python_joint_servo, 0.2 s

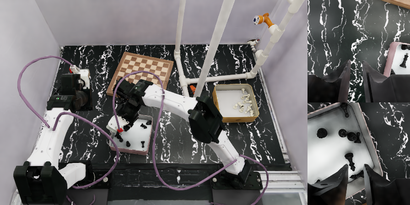R joints 59 130 115 -59 -33 -91, 217 162 96, -34 48 -81, 49 83 28, 25. L joints 0 63 53 -41 -1 0, 275 305 164, 63 1 -78, 1 -100 0, 19. Camera -188 22 969, 51 1 -86, 1 -100 -1
right.servo_j([1.028, 2.268, 2.002, -1.025, -0.582, -1.582])
right.gripper.move(0.025)
left.servo_j([0.005, 1.097, 0.924, -0.722, -0.018, -0.003])
left.gripper.move(0.019)

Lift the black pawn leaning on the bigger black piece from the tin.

right.servo_j([1.037, 2.318, 2.053, -1.047, -0.579, -1.580])
left.gripper.move(0.018)
